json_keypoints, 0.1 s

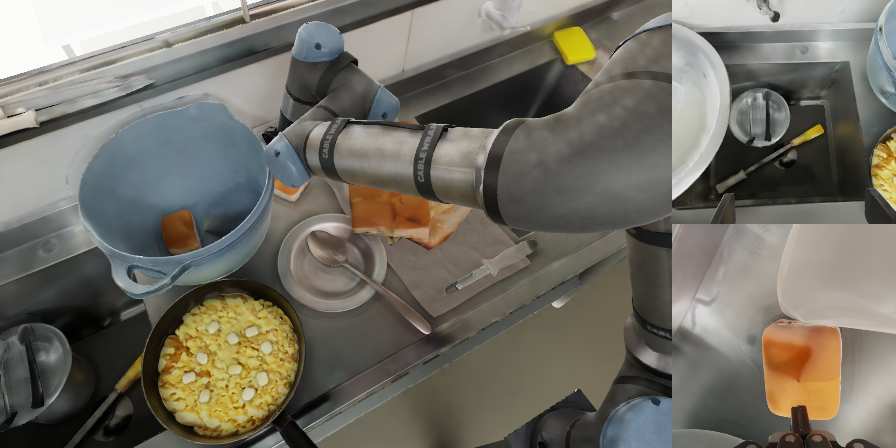R 701 -171 82, 9 24 -97, -80 -56 -21, 1. L 379 407 432, 47 -1 -88, -1 -100 1, 88. Camera 152 5 798, 46 -24 -86, -47 -88 0
{"right": {"points": [690.1, -200.2, 198.5, 709.2, -165.7, 84.7, 692.6, -177.2, 80.3]}, "left": {"points": [321.8, 409.0, 537.2, 378.3, 353.7, 432.1, 379.2, 461.2, 431.1]}}

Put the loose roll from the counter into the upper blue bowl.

{"right": {"points": [701.0, -196.0, 201.7, 712.7, -168.9, 85.0, 696.3, -180.2, 82.4]}, "left": {"points": [321.8, 409.0, 537.2, 378.3, 353.7, 432.1, 379.2, 461.3, 431.1]}}
